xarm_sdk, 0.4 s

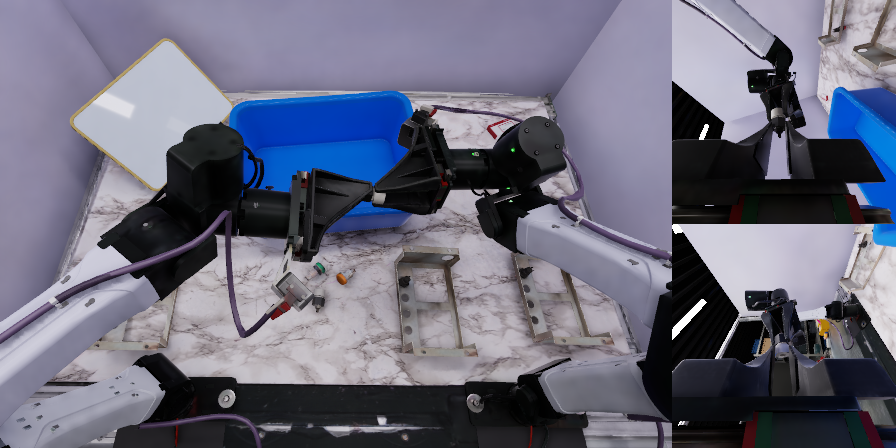R 239 -30 315, -9 99 8, -14 7 -99, 24. L 224 3 319, 2 -98 -19, 20 19 -96, 21. Camera -24 32 715, 47 0 -89, 1 -100 1
right.set_servo_cartesian([238.6, -30.0, 314.8, -85.2, 7.9, 6.0])
right.set_gripper_position(222)
left.set_servo_cartesian([224.5, 3.1, 319.5, -101.5, 11.6, 178.8])
left.set_gripper_position(195)

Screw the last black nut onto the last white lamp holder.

right.set_servo_cartesian([239.2, -30.2, 316.9, -84.9, 7.4, 5.6])
right.set_gripper_position(467)
left.set_servo_cartesian([223.6, 3.0, 320.2, -101.4, 11.3, 178.8])
left.set_gripper_position(0)
